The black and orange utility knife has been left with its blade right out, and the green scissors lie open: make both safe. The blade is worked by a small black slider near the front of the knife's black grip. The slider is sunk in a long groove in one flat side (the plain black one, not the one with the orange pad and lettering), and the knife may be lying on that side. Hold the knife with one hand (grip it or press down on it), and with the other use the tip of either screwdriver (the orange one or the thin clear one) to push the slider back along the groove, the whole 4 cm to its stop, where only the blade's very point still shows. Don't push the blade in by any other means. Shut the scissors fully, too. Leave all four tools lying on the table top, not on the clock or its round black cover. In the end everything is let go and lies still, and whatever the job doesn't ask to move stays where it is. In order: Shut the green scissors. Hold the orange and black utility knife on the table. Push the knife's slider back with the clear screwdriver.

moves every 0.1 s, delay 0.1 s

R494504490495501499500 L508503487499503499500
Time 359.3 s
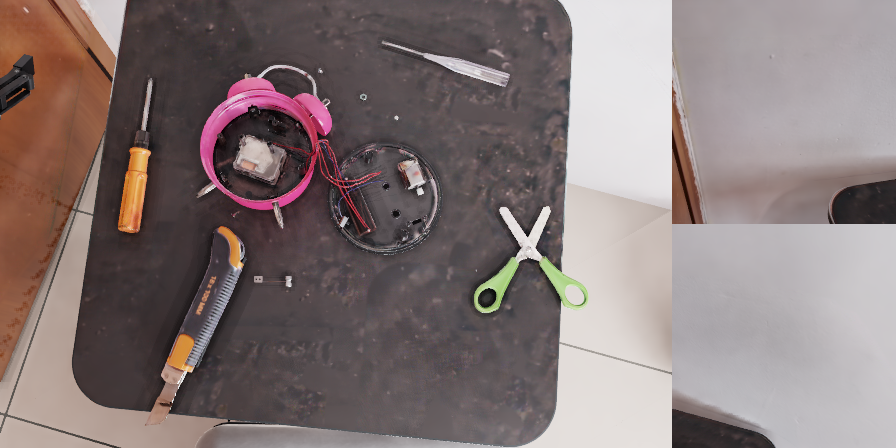C579 R586671320479559578597503524066e575631212 L425670323521559578596501473066e433630212

R487507481490502498500 L515506474498505498500
R483509477489501498500 L518509468496505497500
R490506485493501498500e508498489 L512506480497503497500e489494479
R491507485493501498500e512497488 L511506481498504497493e485492476
R493509479490502496500 L508508472498505499493
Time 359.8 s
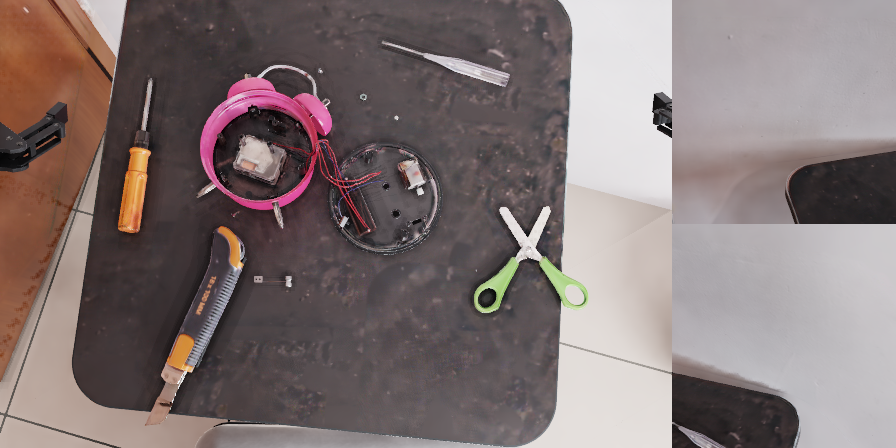C579 R580674312482570569598505521066e574631209 L432672312530561573594496465065e432629205

R488510476488502497500 L513510468497505498495
R490506486493501499500e508498496 L510506480498503498500
R490506487493501499500e512497496 L511507481498503498500e491492482
R492509480490502496500 L516509475497505497500e489489477
R487510477489501496500 L512512468496505498500
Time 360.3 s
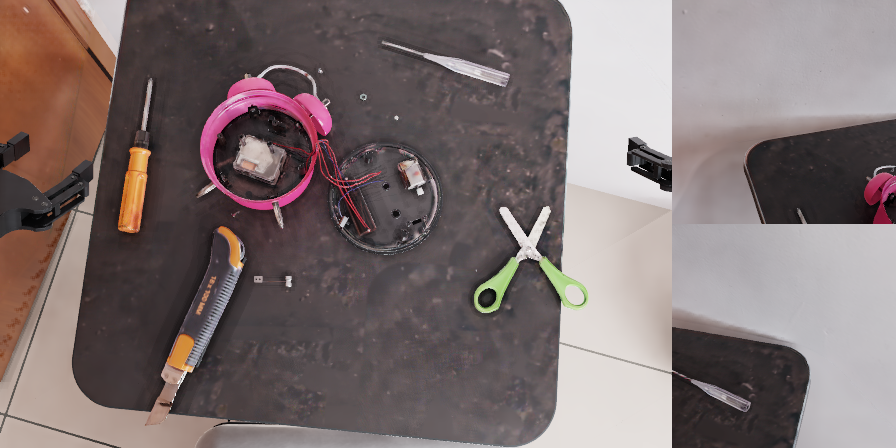C579 R575679302487581556599505515066e576630208 L439676300539563568590491457059e430626195

R489505487494500499500e509498501 L507507480498503499500
R490506487493501499500e514497502 L510507481499501500495
R491509480490502497500 L515510476499500501495e510491475
R486510477489501497500 L517514470498499501500e512488471
R490506487494501498500e509498506 L506508480
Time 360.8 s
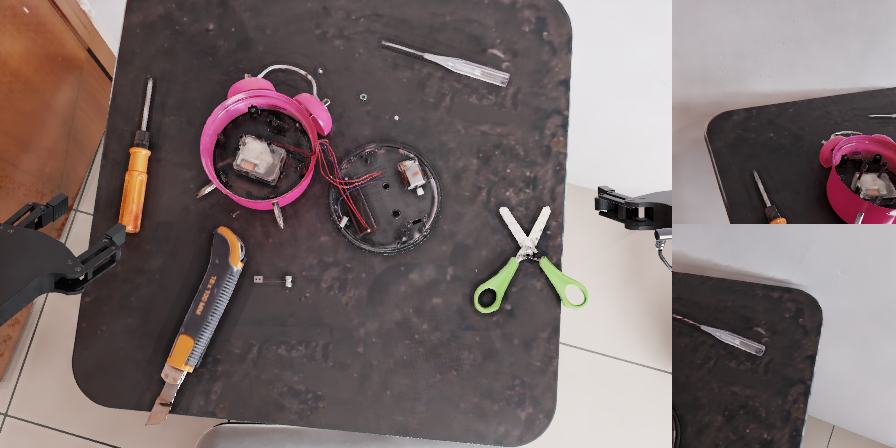C579 R568684292491590542599504511066e578630210 L446681287542565564588489453055e432623185

R489506487493501499500e514497508 L506509481499498502500
R491509482490501497500 L513512477500498503500
R486512478489501497500 L516515471499497503500e520483473
R489507487493501499500e506498510 L508509483499497502500e502484479
R489508486493501499500e510496512 L504511480499498503500
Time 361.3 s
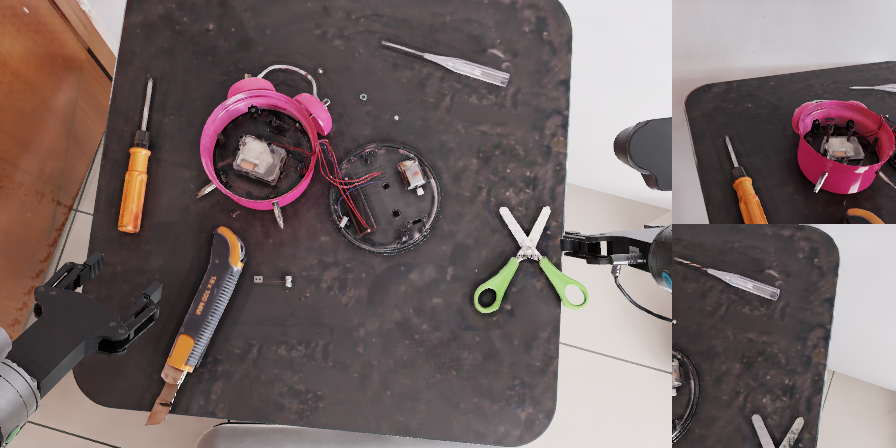C579 R561688283495596527600504507066e578630215 L453687275538567564589492455055e441617174

R491511481491501497500 L510514476500498504500
R487512479489501497500 L514515473499496502500
R489507486493501499500e503497514 L508510483499496501500e502485486
R490505489495500499500e509496512 L506509486499497501500e491486488
R496506490494500498500 L503510484
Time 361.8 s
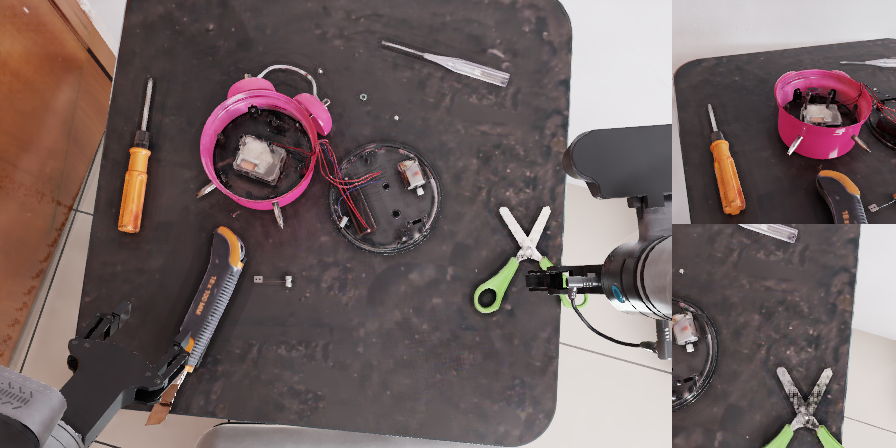C579 R556693275498599513600502504066e580629221 L458693265532569565591496458055e446610167

R494506490494500499500 L505510484499499502500
R493505491496501499500 L504507489
R493504492497501500500e510495511 L504505492e494493495
R495504494497500500500e515492513 L503504494500498501500e490493495
R501503498498499499500 L501504493
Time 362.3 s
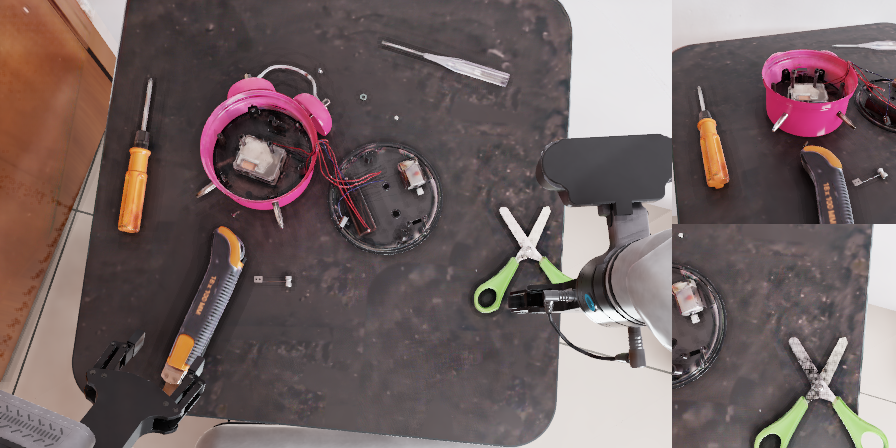C579 R552696270499600504600501502066e581628225 L461697259530570565591499459055e446607163

R499502497498500499500 L501504494
R497502496498500499500 L501504494
R496502495497500500500e506495510 L502503494499499500500
R497502497e509494510 L502502496e493496497
Le491497498
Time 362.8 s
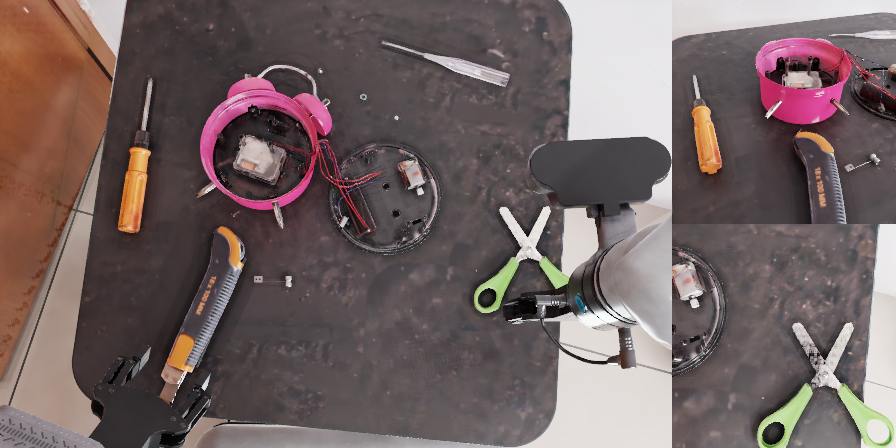C579 R551697268500600500600500501066e583626229 L462698256529571565592499460055e445605162

L498501499
hold
hold
hold
hold
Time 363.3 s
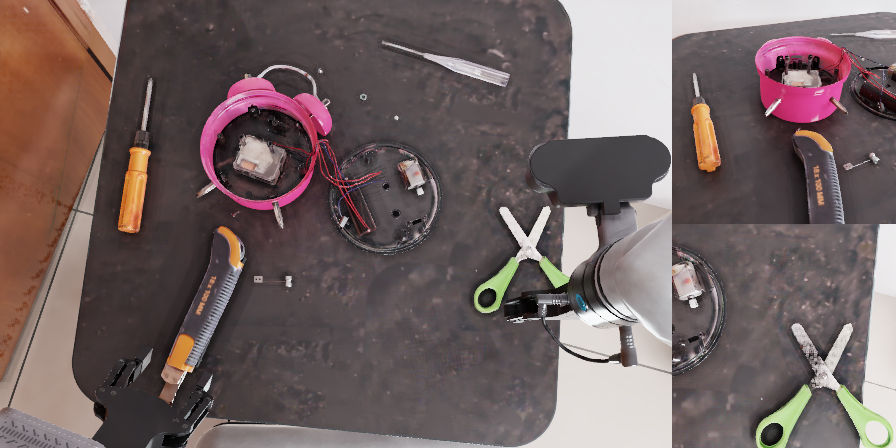C579 R551697268500600500600500502066e584626230 L462699256528571565592499461055e443605162

R497506513 L503504512
R494513526 L506508524
R493509523 L506505523
R493509520 L504507515e492511510
R494511520e497493519 L503511510e487509509
R494510520501501500500e498492519 L502510509
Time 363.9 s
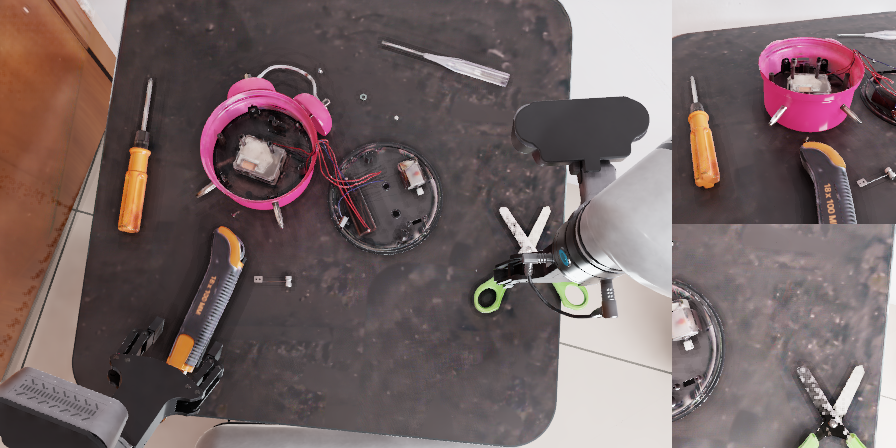C579 R550703278500600499600500501066e582624236 L464703263528571565592499461055e442611167

R497505513 L502505505
R499507506 L502505504
R499510502 L501508503e486504506
R498510501 L502507503e483503507
R498508501e502497505 L499506502
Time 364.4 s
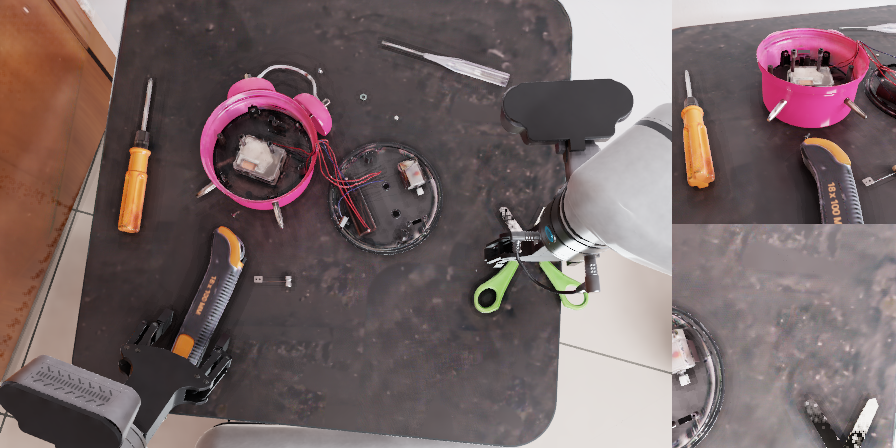C579 R549707282500600500600500500066e581623241 L465707265528571565592499461055e438613170

R498507501e503496506 L500505501
R501504502 L501503501
R501503501 L500503500
R500505500 L500504500
R500506500 L500505500e486501506
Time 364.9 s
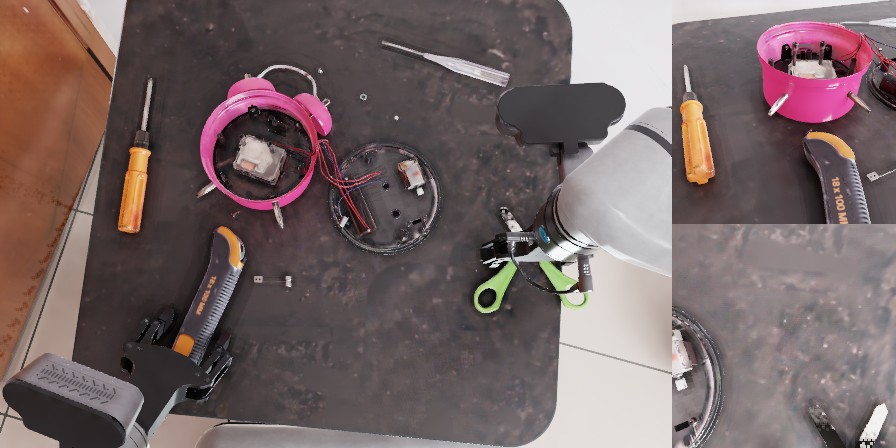C579 R549710283500600500600500501066e582622242 L464709266528571565592500460055e435614172

R499505500e501497504 L500506499e486501506
R499505500e502497504 L499505497
R499505500 L499505496
R499505500 L499505495
R499505500 L499505495
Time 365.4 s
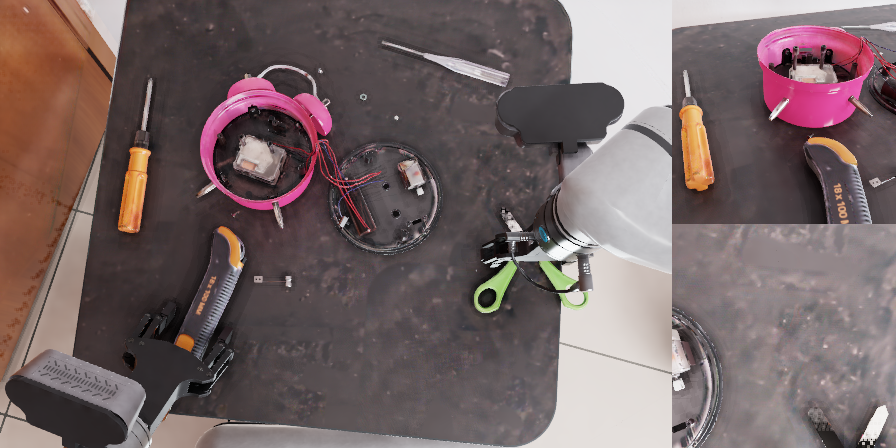C579 R549710283500600500600500501066e582621243 L465709267529570566592500460055e431614174

R499505499 L499505495
R499505500 L499505495
R499505500 L499505495
R499505500 L499505495
R499505500 L499505495
R499505500 L499505495
R499505500 L499505495
R499505500 L499505495
R499505500 L499505495
R499501500 L498501494
R498498500 L498498494
R498498500500500500486 L498498495499500501487
R499498500500500500486 L500499499500500501487
R500499499500500500480 L502500500500499500481
R500500499500500500486 L501500500500499499487
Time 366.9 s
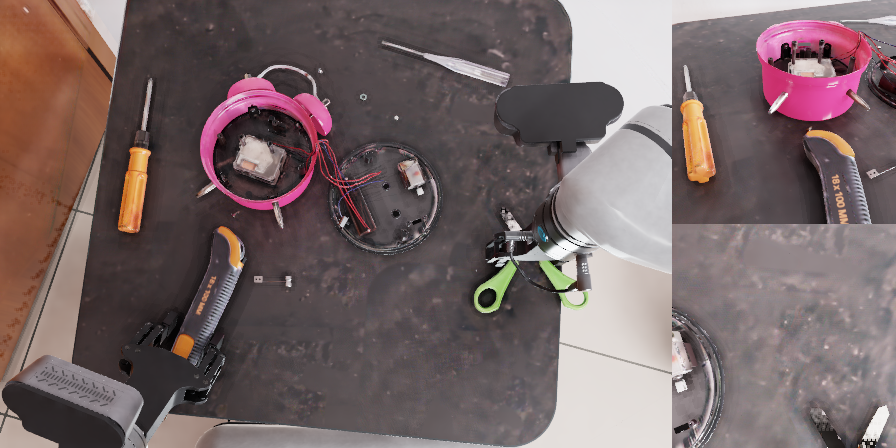C579 R548710283500600500600500501051e582621243 L464709265528571565592500460041e433614172

R500500499499500500492 L501499501500500499492e495500501
Re502497503 L499500500
hold
hold
hold
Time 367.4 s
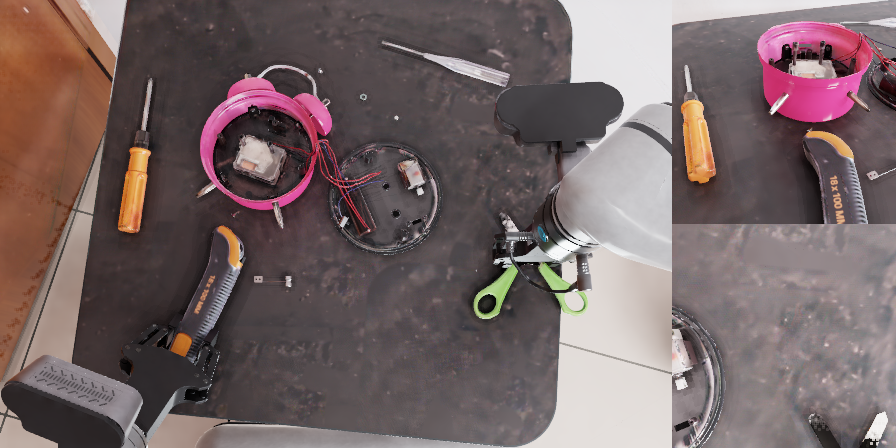C579 R549710283500600500600500501040e583620244 L464709265528571565592500460031e432614172

R498501499500500500487 L500500500500500500470
R497501498500500500487 L500500500500500500470
R496502497500499500480 L500500500500500500471
R496503497500499500486 L500500500500500500471
R496502496500500501478 L500500500500500500471
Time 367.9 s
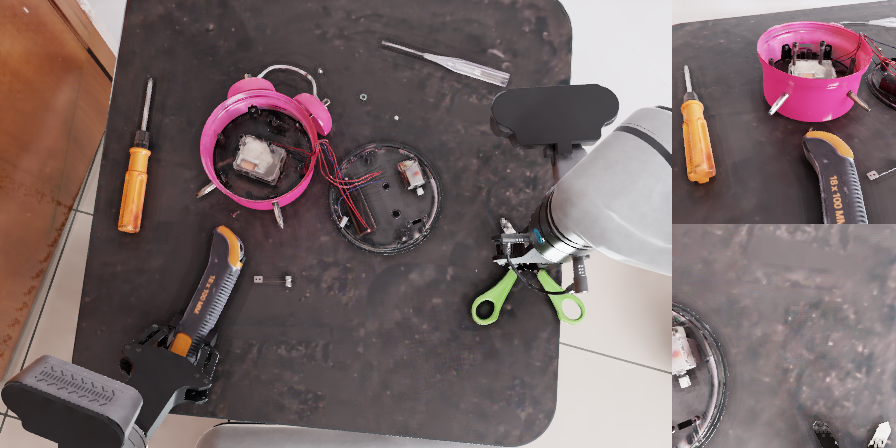C579 R548710283501600500600499501021e582620244 L464709266528571565592500460030e432614172

R496501495500501501481
R497501495500500500487
R496501496499500500487e502496505
R497501496499500500487e502496505
R499501497
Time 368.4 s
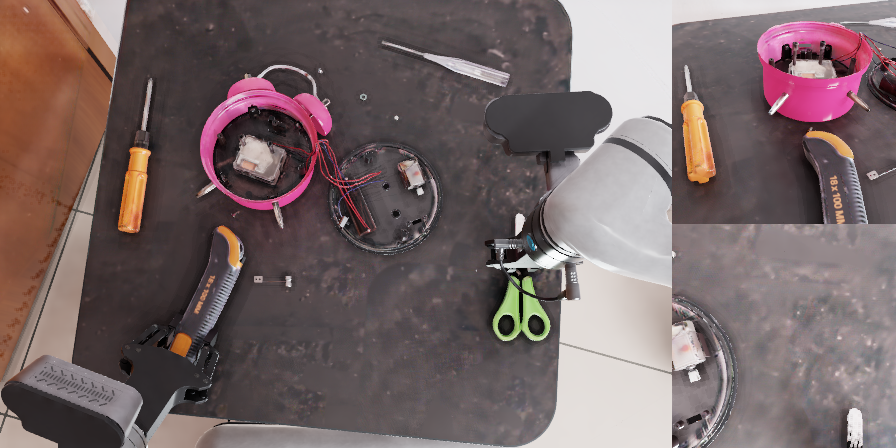C579 R546711281500600501600500501014e582620244 L464709265528571565592500460030e432614172

R500501498
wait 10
R500499498500500500514
R500497498
R500493499499500500513
R501490501500500500505
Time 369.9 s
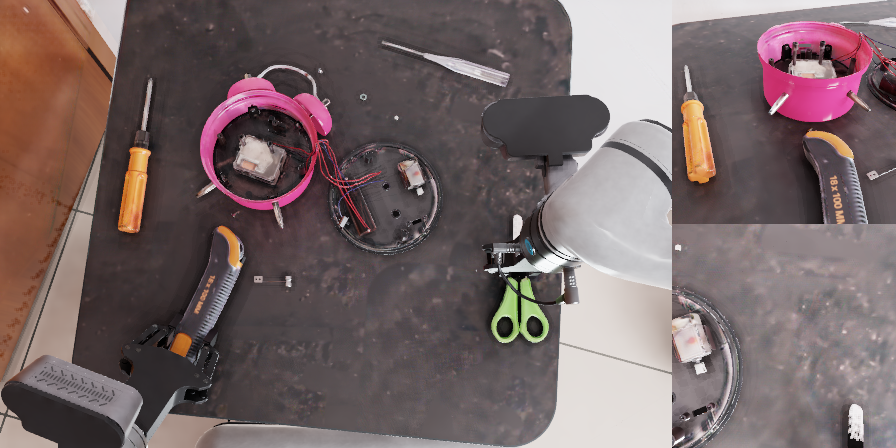C579 R546710280500600500600500501026e583620244 L464709265528571565592500460030e432614172

R499484510503497501511
R499481515505494501509
R498483524507489502505
R497487530509486503500
R496488534510486504500
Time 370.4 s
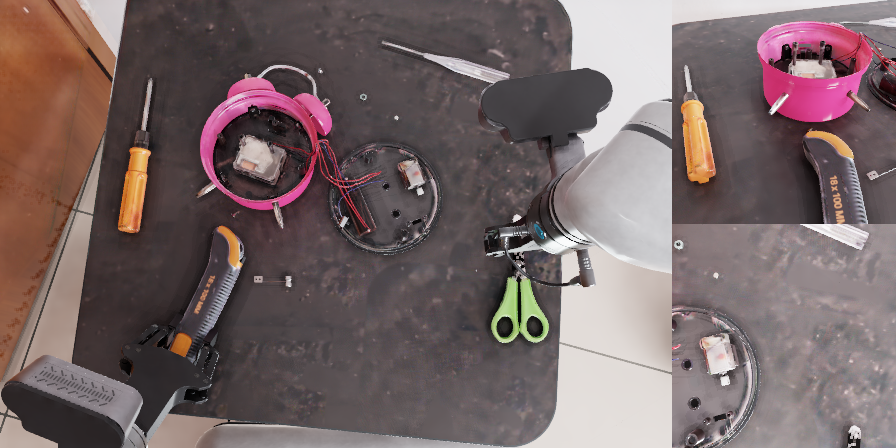C579 R545703287497600507599502514037e586617246 L464709265528571565592500460030e432614172

R496488533510486504500
R496489533510486503500
R496490533510486503500
R496492533510486504500
R497493533510487504500
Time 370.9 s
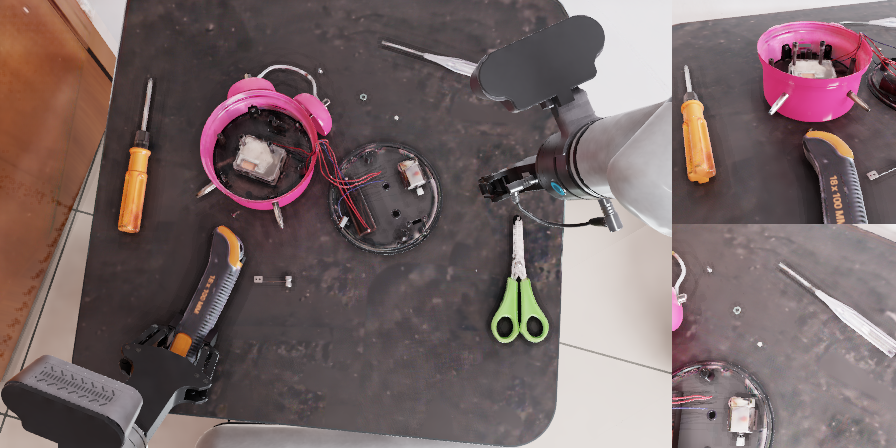C579 R542698303486597522591503542037e591614248 L464709265528571565592500460030e432614172

R497494532510487504500
R497495532510486504500
R499497520506493502500
R499497517505495502500
R496497520506491502500
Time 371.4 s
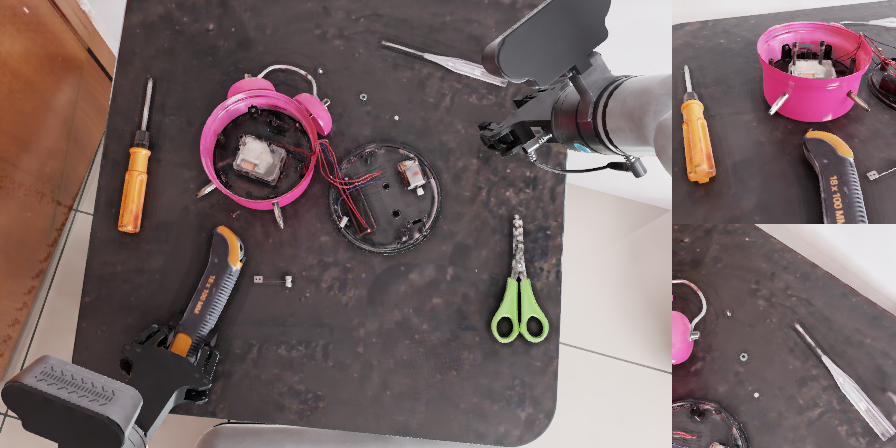C579 R541697316476592532579500561037e593611249 L464709265528571565592500460030e432614172

R498497521506492502500
R498497513504496502500
R498498510503497502500
R498498511503495501500
R499498511503496501500
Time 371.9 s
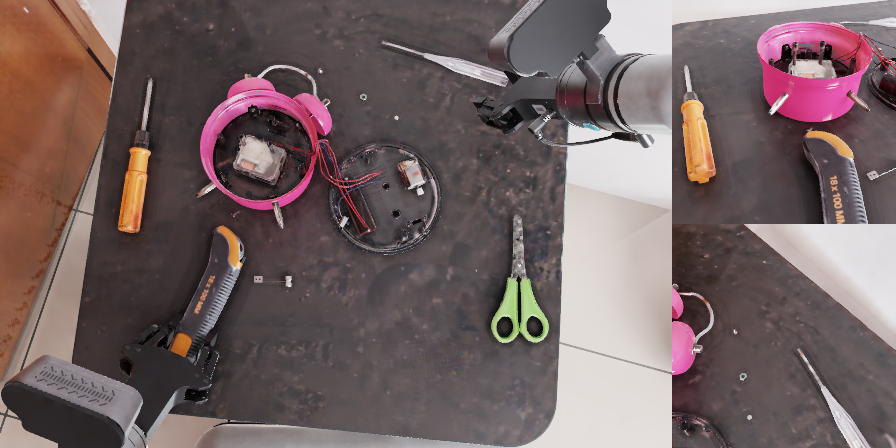C579 R540697323469588535571497570037e593610250 L464709265528571565592500460030e432614172

R498497510503497501500
R498498508502497501500
R497498509502497501500
R497498509503497502500
R497498507502498501500e497503499
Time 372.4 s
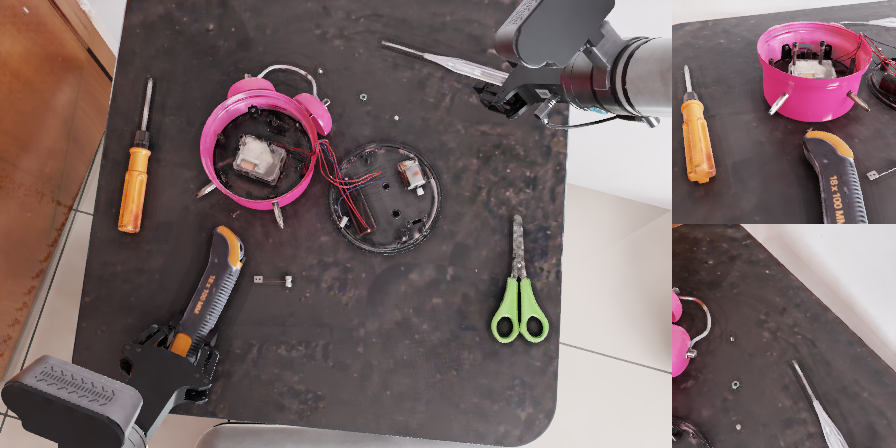C579 R540696327466586537567495574037e592609252 L464709265528571565592500460030e432614172

R498499503
R498500500
hold
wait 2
R494509507
R490517512
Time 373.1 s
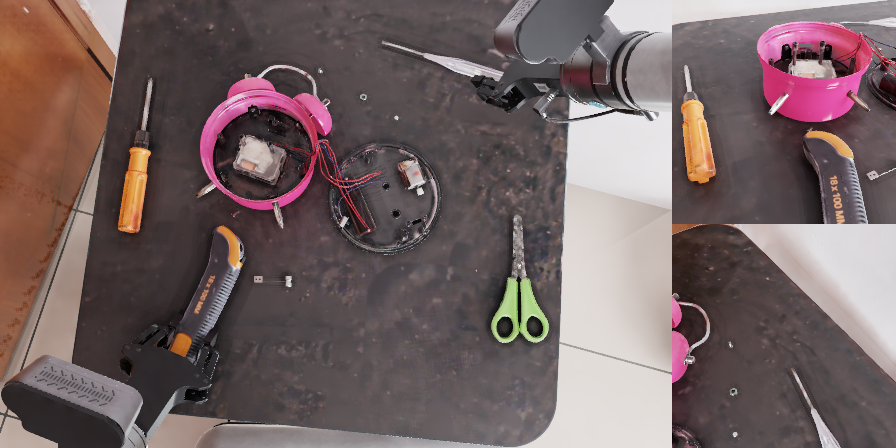C579 R540697329465586537566494575037e590610252 L464709265528571565592500460030e432614172

R486516511
R489507507
R492507504
R495510505
R495510503
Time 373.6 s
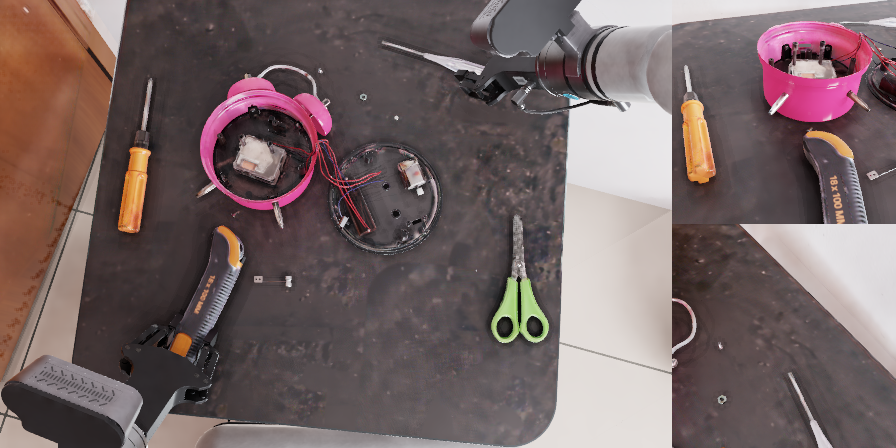C579 R536704333465586537566494575037e582611256 L464709265528571565592500460030e432614172

R494507503
R495506503
R496503502
R497503502
R499505502
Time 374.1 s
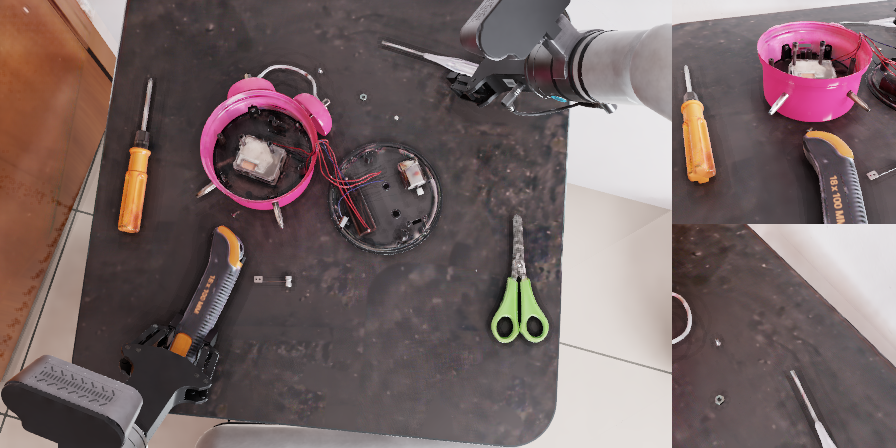C579 R535707334465586537566495575037e577612257 L464709265528571565592500460030e432614172

R498503501
R498502500
R499503501
R499503501
R499502500
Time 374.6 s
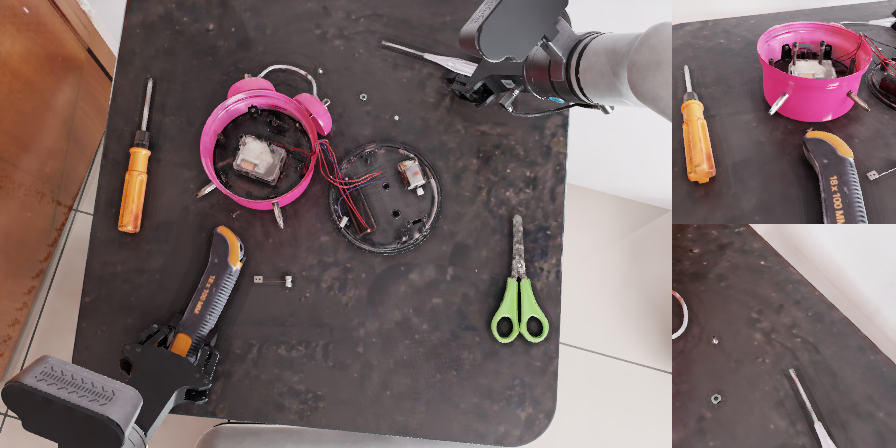C579 R535709335465586537566494575037e575612258 L464709265528571565592500460030e432614172

R500502498
R500502498
R500502498
R500502498
R500502498
R500502498
R500502498
R500502498
R500502498
R500502498
R500502498
R500500498
R500499498
R501500499500499500492
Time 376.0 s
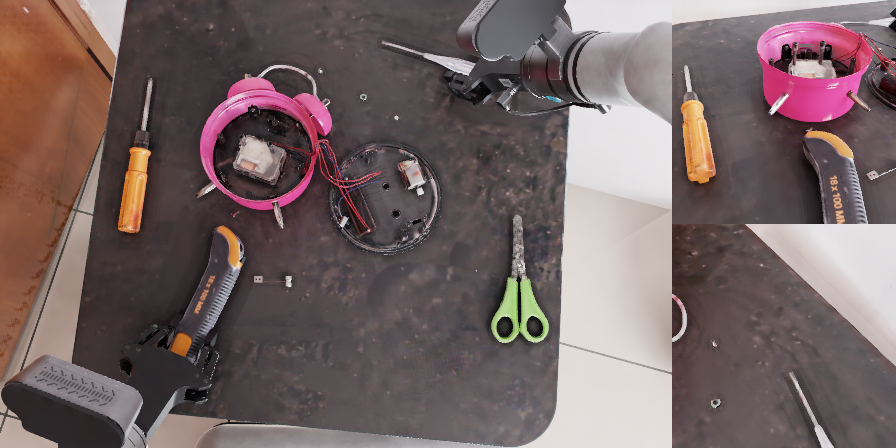C579 R534709335465586537566495575037e575612258 L464709265528571565592500460030e432614172

R502500500500499500492
R502501501500500500485
R501501501500500500489
R500501501500500500485
R500501501501500500490
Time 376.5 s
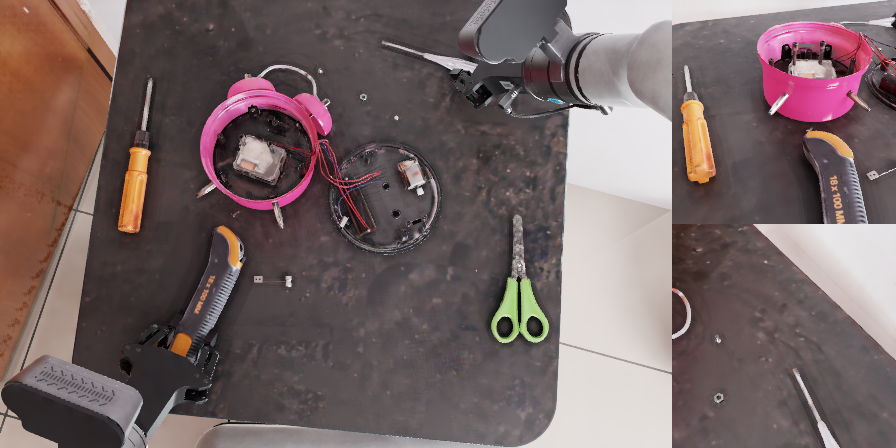C579 R534709334464586537565495576019e574612258 L464709265528571565592500460030e432614172

R500501500501501500483
R500500500500500500486
R501500500500499500487
R501500500500500500487
R501500500500501500487
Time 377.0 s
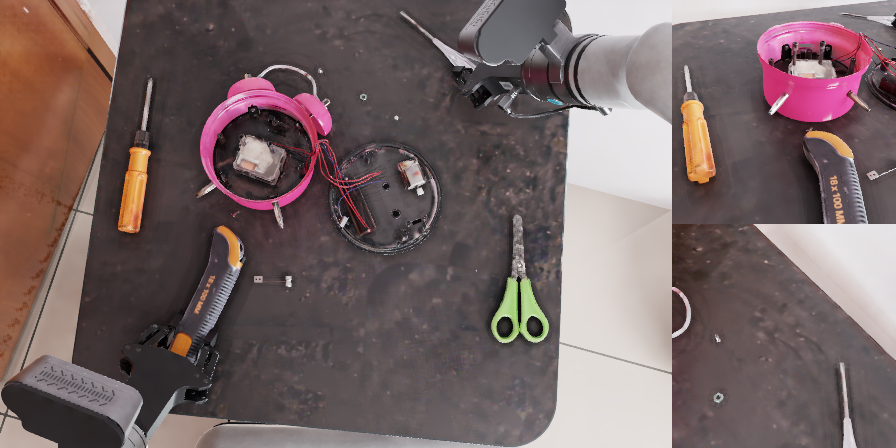C579 R534710335464586537565494576014e574612258 L464709265528571565592500460030e432614172

hold
hold
hold
hold
hold
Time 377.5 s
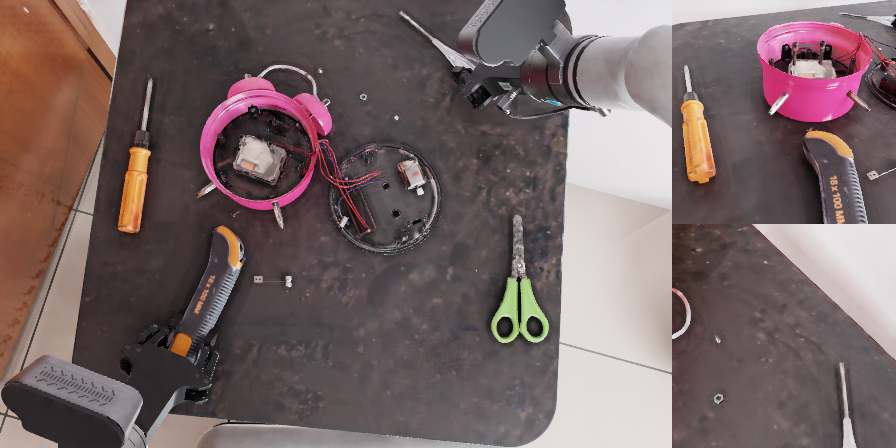C579 R534710334464585538566494575014e576612258 L464709265528571565592500460030e432613172

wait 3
R499487499 L501487500
R499473498 L501474500
R500472488497500503490 L503476498500497495490
R501478477492501506490 L504483497499494489490
R501487479493501505490 L501489497498495491490
R497487480493502506490 L501490498499495491490
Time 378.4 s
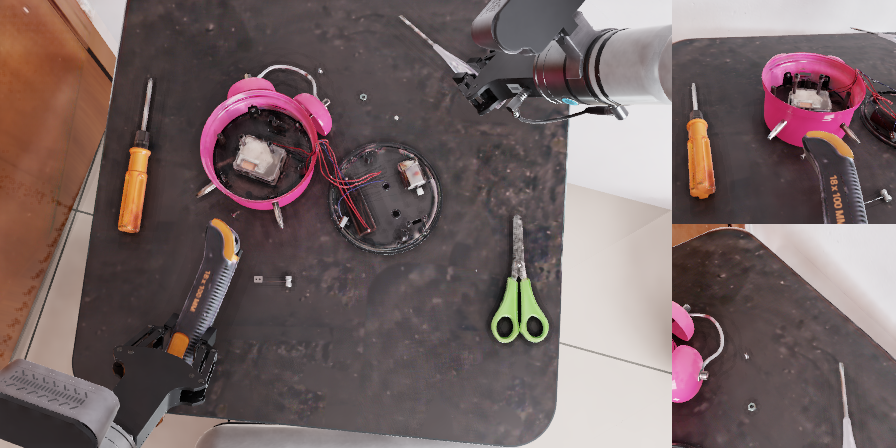C579 R533699328460586532567504574014e586611254 L465699265531569566593491465030e435610167

R494486472491503507490 L503489498499495489490e482493499
R495486472491503507490 L502490497498495489490
R496486472491503507490 L503489499499495490490
R495484470490503508490 L504488498499494488490
R495485472492502508490 L503490498499494489490
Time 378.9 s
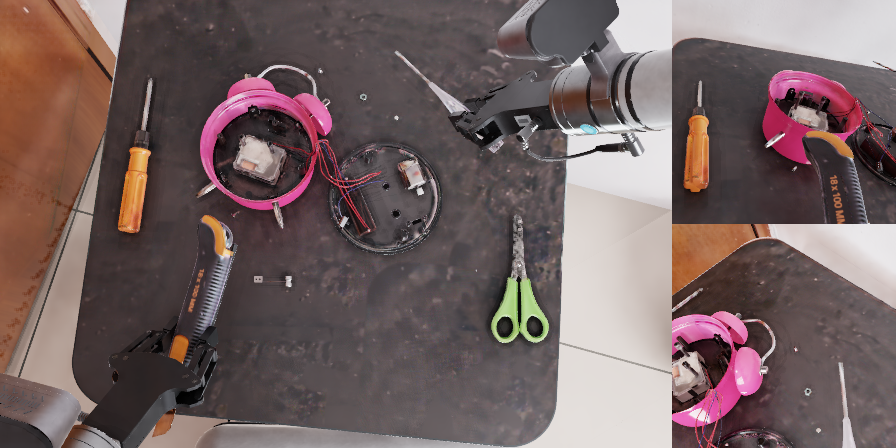C579 R530692314450584520569524568014e593611249 L467693264538564567592472474030e431607166

R496486472491503507490 L504490498498494488490
R495485470490503508490 L505488499499494487490
R495486473492503508490e507506485 L503490499499494489490
R495487472491503507490e506507483 L504491499499494489490
R493487467490503508490 L505490499499494488490
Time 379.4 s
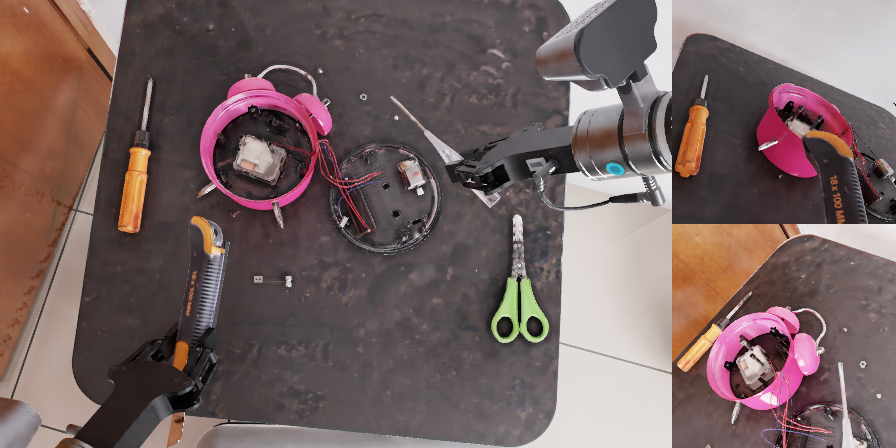C579 R528685299440579510568544559014e599612242 L469688263543557569587453485030e434606164

R492487470491502508490 L504490499499494489490
R494489471491503508490 L504491499499494488490
R493487469490504508490 L504491499499494487490
R494489470491503507490 L503492500499494489490
R494490471491503507490 L504492500499495489490
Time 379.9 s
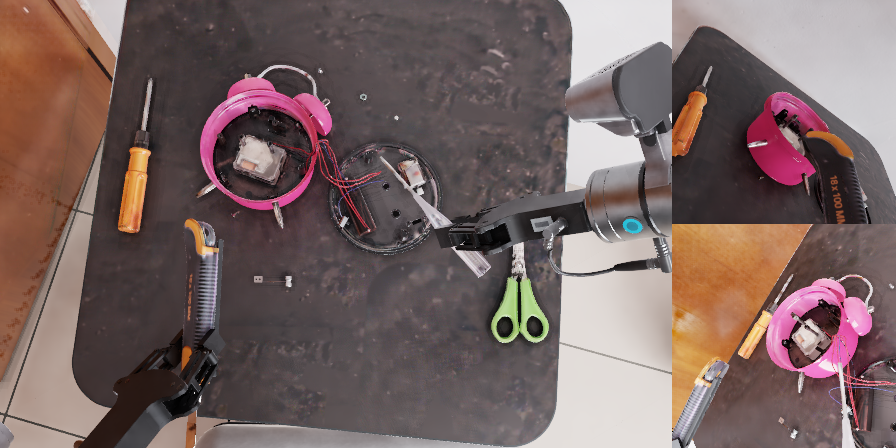C579 R524679282429571501563563546014e602614233 L471684262547550573576436495030e437605164

R493489469490504507490 L504492499498496487490
R493490470491503507490 L504493500499497488490
R493491470491503507490 L504493500499498488490
R492491467489504507490 L504494500498498487490
R492491469490503507490 L504494500499499488490
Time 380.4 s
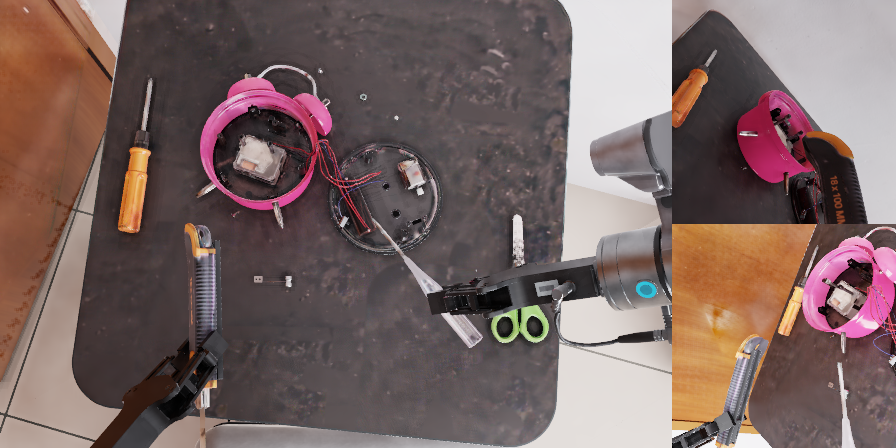C579 R521675267421561494557576530014e603616223 L472681261553542574560420502030e436607165

R492492469491503507490 L504495499499499488490
R491492467490504508490 L504494500499499487490
R491493468490503507490e493506474 L504495500499499488490
R491492469490503507490e492506474 L504495501499499488490
R490491468490504508490 L504495501499498486490
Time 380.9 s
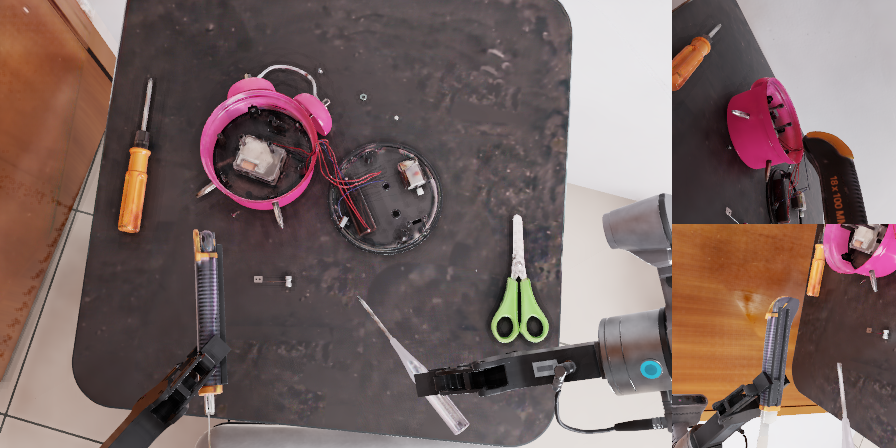C579 R517671250414550489548587512013e602618210 L474680260559533574542409507030e434610168

R492492469490504507490 L504495501499498487490
R489493470490504507490 L505495501499499486490
R487493471490504508490 L505495501499498485490
R490494479493503506490 L504496502500498489490
R487499489497502503490 L505495502500499489490
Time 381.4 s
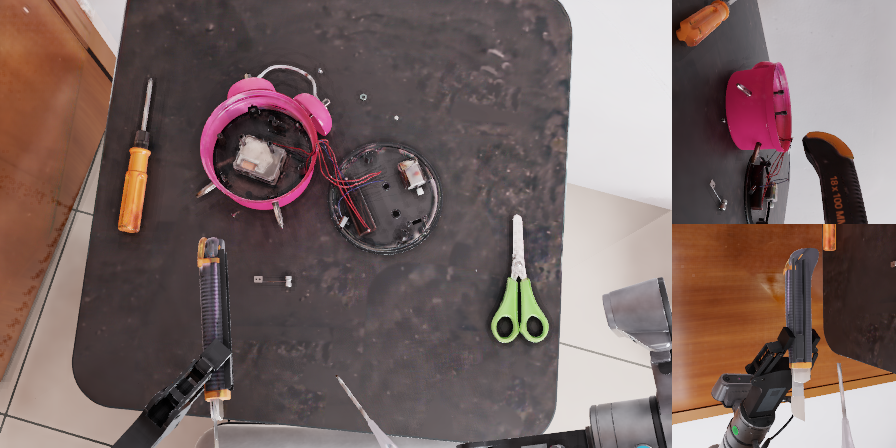C579 R512668234408536487538592493013e598619198 L476679259563521574519402512030e432615173

R482501494 L504495501499499487490
R482501496 L504495501499499488490
R490500500 L503496502500499493490
R492500501 L502496502500499495490
R491501501 L502496502500499494490
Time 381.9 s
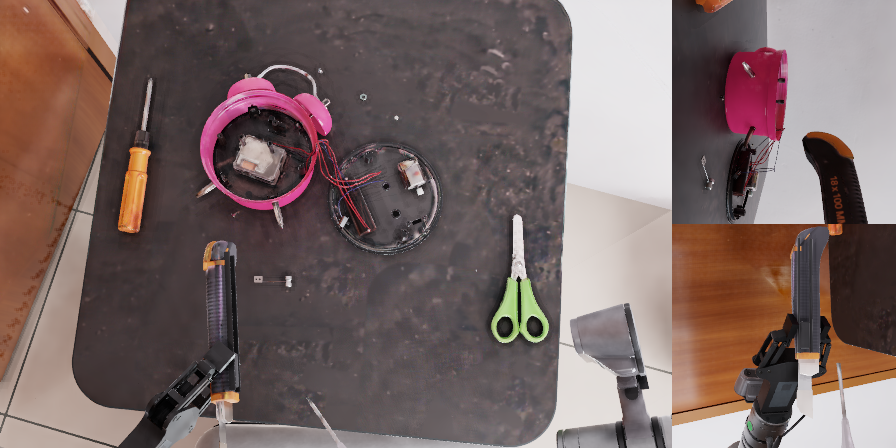C579 R506669231407535487536593491013e595620195 L477678258565513575502401515030e432619178

R490500500 L502497501500499494490e495505509
R491500501 L502496502500499494490e495504508
R491500501 L500497501500500495490
R492500501 L501498501500500495490
R492500501 L503497501500499495490
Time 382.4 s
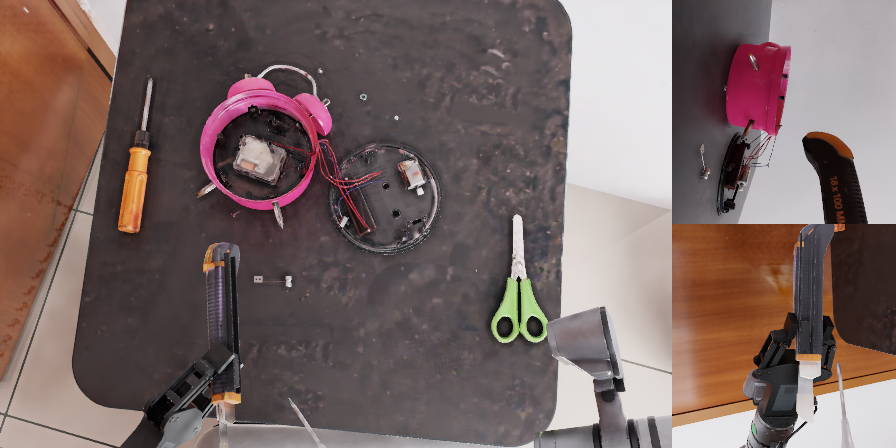C579 R502670230407535487536593491013e593621195 L478678258565508576492402517030e431620182

R494500501 L502496502501499497490
R496499502 L501497502
R498499502 L500497502
R499499502 L501498501
R499499502 L501498501
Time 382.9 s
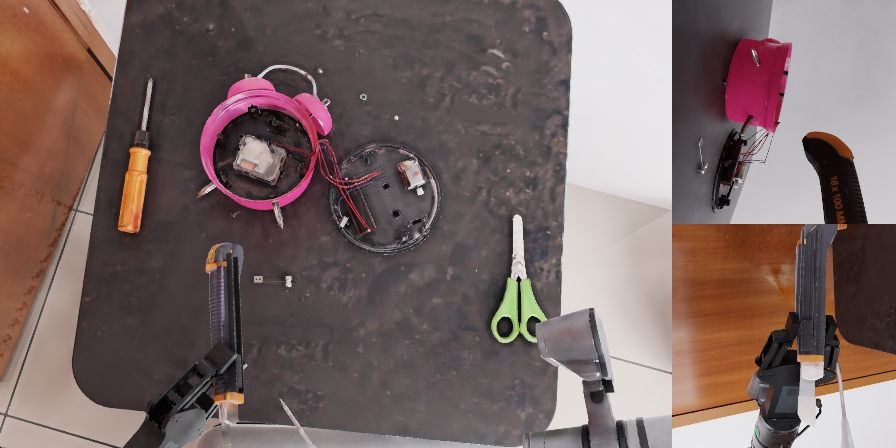C579 R500670230407535487536593491013e592622195 L478677258565506576489402517030e431621183

R499499501
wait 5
R493491503498499499490
R486483506496499498490
R483486505498498498490
R483494502499499498490
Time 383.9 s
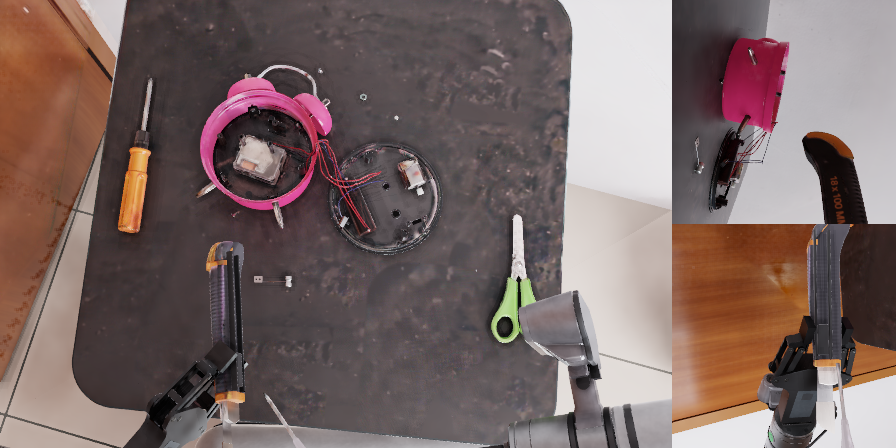C579 R496666232408535485537592488013e592622197 L478677258564505576489402517030e432622183

R487499500
R492502499
R494503499
R495503499
R497503501
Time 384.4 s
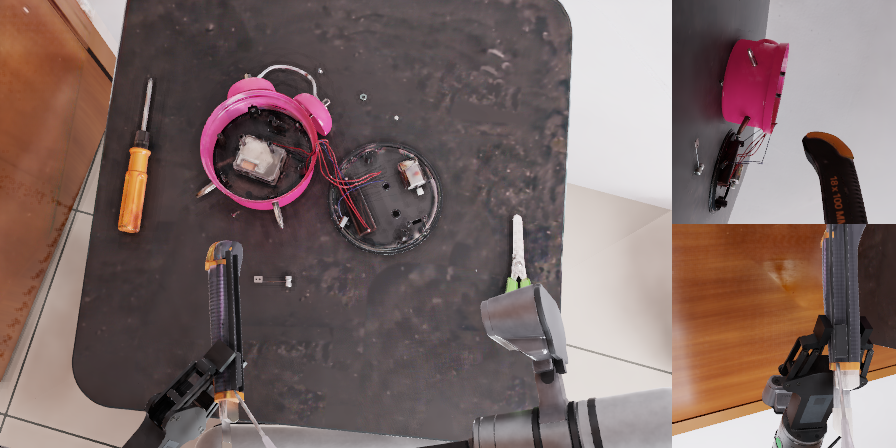C579 R491665232408536485538592488013e590624199 L478677258564505577489402516030e432622183

R498502503
R499503508
R499503512
R499503515e503502517
R499503515e503501517
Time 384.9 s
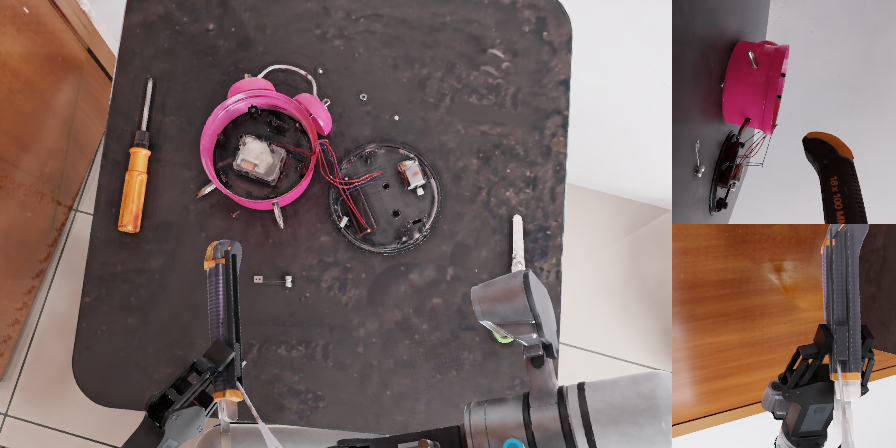C579 R490666235408536484538592488013e589625202 L478677258564506577489402516030e432622183

R500503515
R500503513
R499503511
R500502507
R500501507
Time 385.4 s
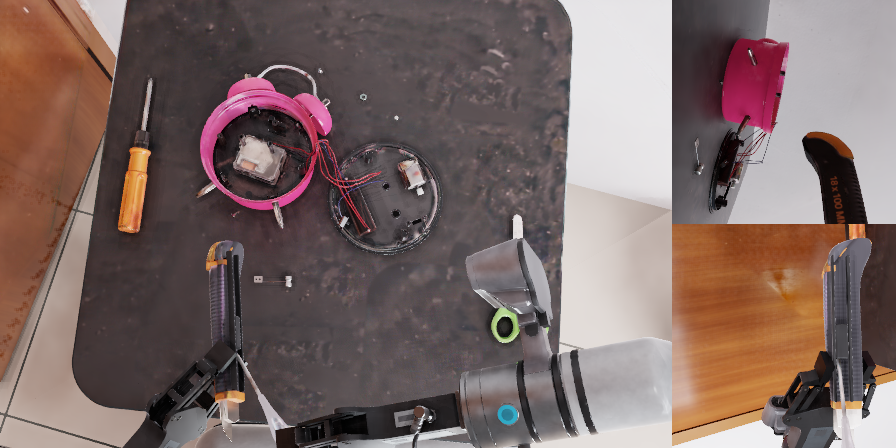C579 R490667240408536484538591487013e590626208 L478677258564505576489402516030e432622183

R500502508
R500502509
R500502508e504499511
R500501505e504498508
R501501504
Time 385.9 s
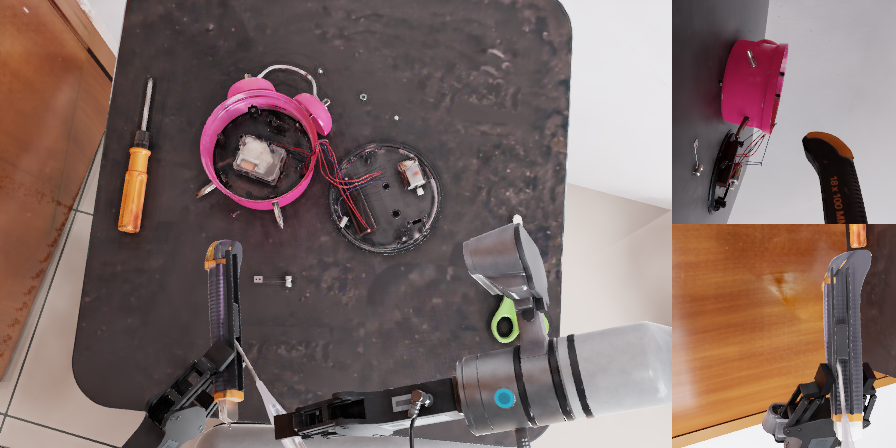C579 R489667243408536484538592487013e590626211 L478677258564505577489402516030e432622183

R501501504
R501501503
R501501503
R501501503
R500501503
R500501503
R500501503
R500501503
R500501502
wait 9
R510495498
R520490494
R529487491
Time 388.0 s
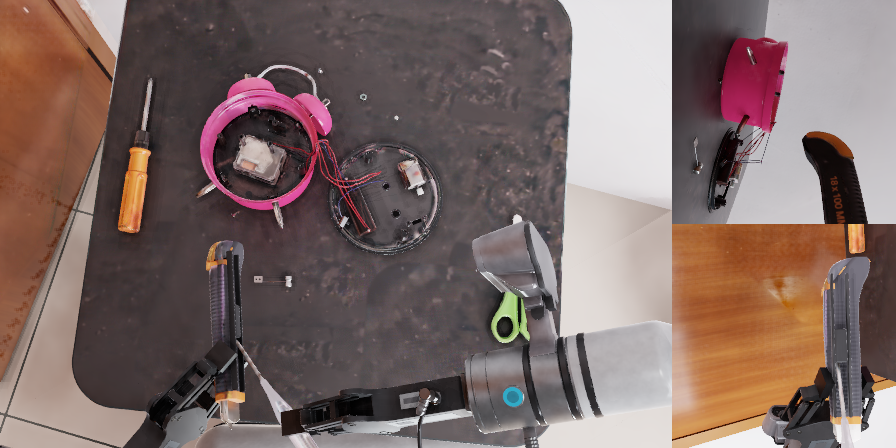C579 R492666244408537486538592488013e592624210 L479677258565505576489402516030e432622183

R533486488 L497501502
R528489488 L497501502
R519498502504496497490 L496501503501500507490
R515505516509494494490 L494501503502501515490
R513508525511493492490 L493503500502502518490
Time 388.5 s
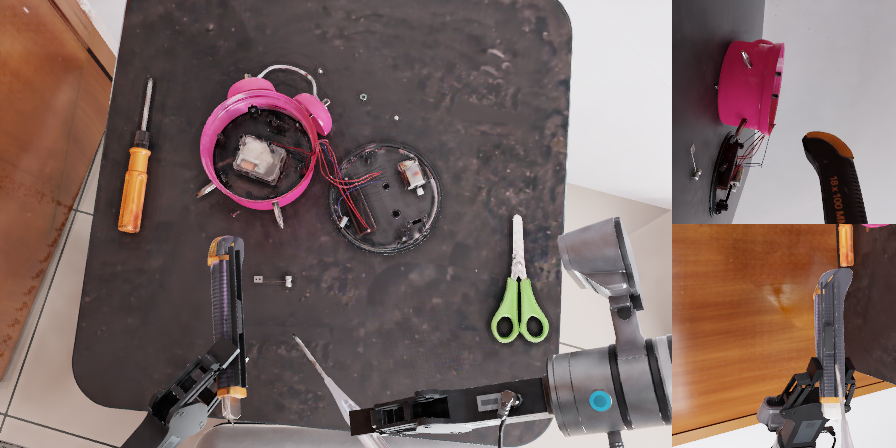C579 R504662245409540487541591492013e600619208 L478676259565508576496401514030e431620181

R511510526511493492490 L493505498502502518490e492483481
R506506515506495496490 L496503499501501511490e493489489
R507506515506495496490 L494503499500501511490
R510509521509494493490 L494503501502502515490
R507506515506496495490 L495502499501501511490
